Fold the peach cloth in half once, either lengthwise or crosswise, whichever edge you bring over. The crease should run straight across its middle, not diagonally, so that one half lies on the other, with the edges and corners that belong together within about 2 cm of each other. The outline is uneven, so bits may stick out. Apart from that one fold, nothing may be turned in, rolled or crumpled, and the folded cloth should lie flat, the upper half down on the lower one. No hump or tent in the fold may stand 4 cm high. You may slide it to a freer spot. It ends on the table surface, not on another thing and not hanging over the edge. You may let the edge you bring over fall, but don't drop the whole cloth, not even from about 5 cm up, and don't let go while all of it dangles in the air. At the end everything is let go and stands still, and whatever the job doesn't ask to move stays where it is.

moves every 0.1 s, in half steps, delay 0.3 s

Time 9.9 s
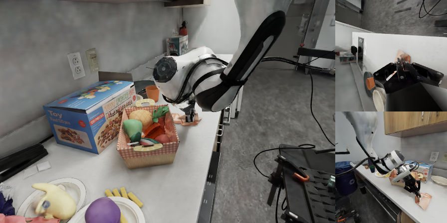C527 R522590425530570565498569427009e576466333

R512512488512504498491
R512508492510502498491
R511502496509502499491
R512496498506502501491
R511492500
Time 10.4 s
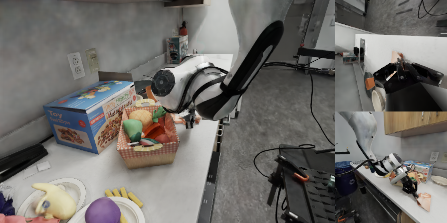C527 R522593422532566568499572431009e573468330

R511492500
R511492500
R512494498
R511496496
R509500493
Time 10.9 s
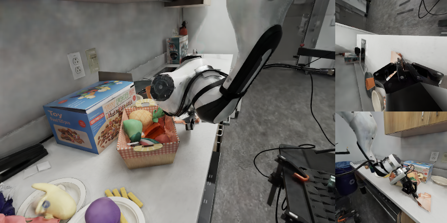C527 R522594422532565569499573432009e572469330

R509502493
R507502494
R504500495
R502498496
hold
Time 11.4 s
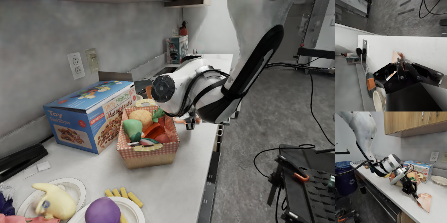C527 R523593422533563570498575433009e572469329

R501496498
hold
hold
hold
hold
hold
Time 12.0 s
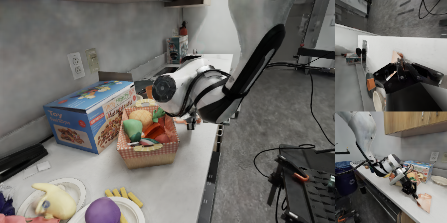C527 R524593422533564570498574433009e572468329

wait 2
R497502497
R495502491
R495502491500500500525
R495502491500500500525
R496502494500500500524
R498502495500500500514
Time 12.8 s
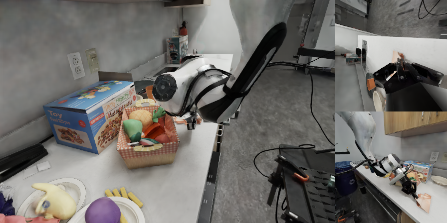C527 R524593422533564570498574433010e573468329

R500502496500500500505
R499502497
hold
hold
hold
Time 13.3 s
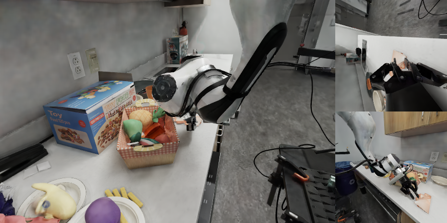C527 R523593421532564570498574433034e573468329

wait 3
R496486489
R492472477
R491442470500500500526
R492414468500500500526
R497398472498500499540
R502392479496500498540
R508422486494498498531
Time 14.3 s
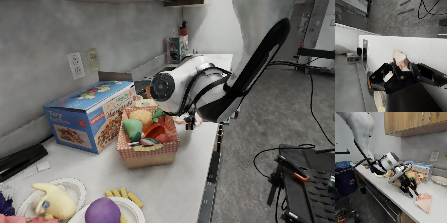C527 R521588418532563571498575434047e576465328

R510454491494498498522
R511484494495498496513
R510498498496498494500
R507502499497496492500
R504500500497496492500
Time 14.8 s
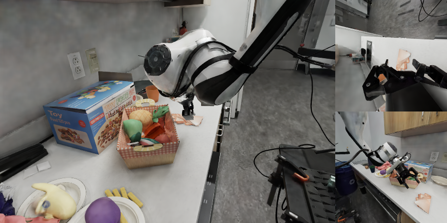C527 R521574416532564570495575434087e584459328

R502498501498498495500
hold
hold
hold
hold
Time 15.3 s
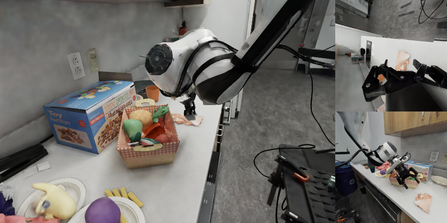C527 R522574415532564570498574433088e585459328

hold
hold
hold
hold
hold
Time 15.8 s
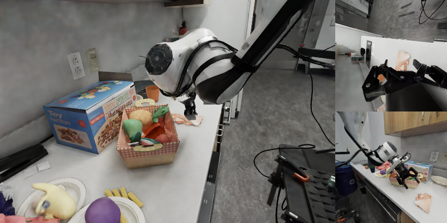C527 R522574415533564570499574433088e585459328

hold
hold
hold
hold
hold
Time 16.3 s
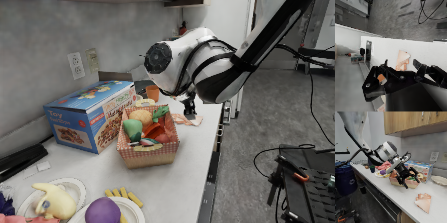C527 R522574415533564570498574433088e585459328

done
